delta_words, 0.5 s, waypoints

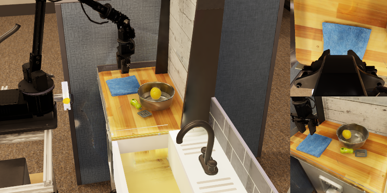R -73 606 1165, -2 100 1, 38 1 -93, 31. Camera 673, 0 53 85, 100 0 0

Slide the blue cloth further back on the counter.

R left 26 down 40 away 27 cw 6 tipright 1 close 1
